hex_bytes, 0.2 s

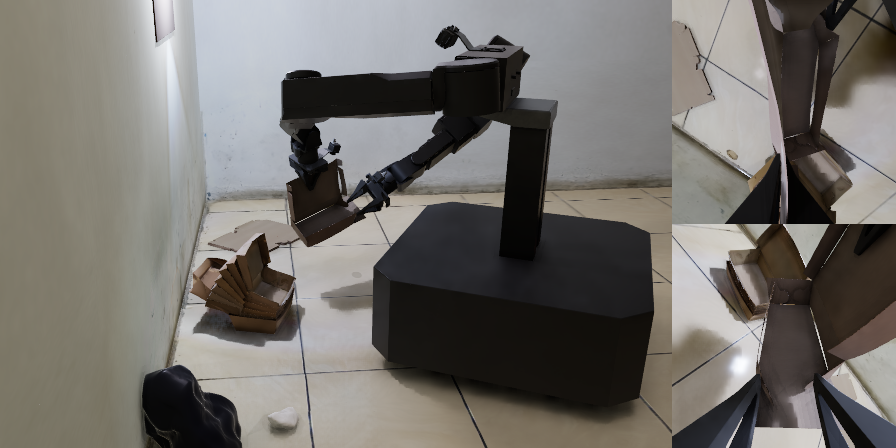R 56 651 1936, -81 49 -31, -58 -60 56, 47. L -71 569 1870, 6 95 29, 60 20 -77, 1. Camera 903, 0 34 94, 100 0 0

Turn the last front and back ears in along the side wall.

8127F783780C7F47FF992800800800800800800FEF
